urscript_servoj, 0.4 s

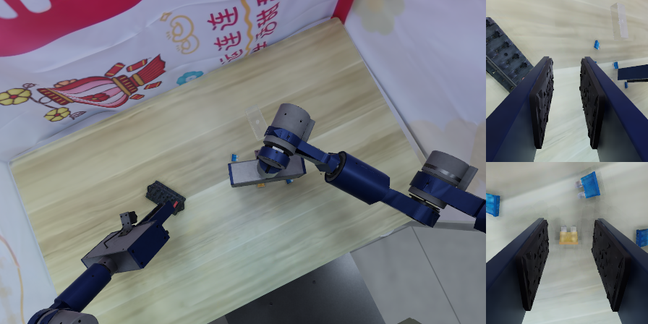R joints -42 107 55 -55 15 103 56, 430 -37 46, 0 0 -100, -29 -96 0, 31. L joints -104 -110 91 -124 -18 113 -11, 451 200 131, 36 -60 -72, -16 -79 58, 18. Camera 372 51 868, 14 -8 -99, -43 -90 1
servoj([-0.7375, 1.8709, 0.9554, -0.9640, 0.2692, 1.7989, 0.9803]) # right
rq_move(164) # right
servoj([-1.8183, -1.9188, 1.5929, -2.1651, -0.3206, 1.9638, -0.1846]) # left
rq_move(201) # left

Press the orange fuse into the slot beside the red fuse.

servoj([-0.7450, 1.8716, 0.9538, -0.9537, 0.2659, 1.7808, 0.9808]) # right
rq_move(163) # right
rq_move(202) # left
